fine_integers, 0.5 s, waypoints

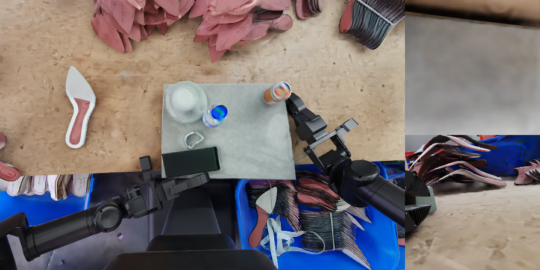R 432 -322 36, 85 45 -27, -29 -4 -96, 11. L 183 -52 23, 31 -95 -6, 2 -6 100, 46. Camera 300 -7 767, 2 -5 -100, -1 -100 5
43183,-32231,3593,-15817,10570,-6778,1127,18343,-5212,2270,16140,2558,2430,4556

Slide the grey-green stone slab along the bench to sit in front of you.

42695,-29778,3662,-15829,10502,-6527,1135,18549,-4799,1801,16218,2439,2360,2506
